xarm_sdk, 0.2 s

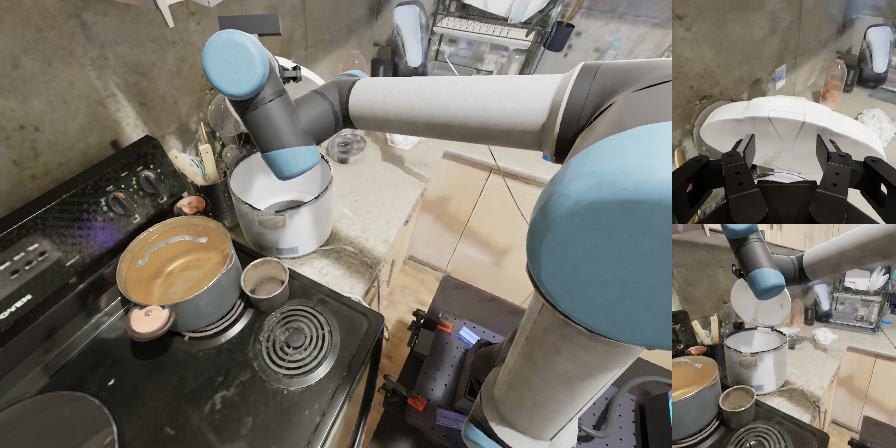R 651 -162 599, 47 -76 -45, -85 -53 2, 55. Camera 222 343 885, 32 -58 -75, -88 -48 0
arm.set_servo_cartesian([651.4, -162.4, 598.7, 177.0, -63.3, -55.1])
arm.set_gripper_position(549)

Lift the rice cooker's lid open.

arm.set_servo_cartesian([671.1, -141.2, 582.4, 164.4, -57.7, -37.6])
arm.set_gripper_position(547)
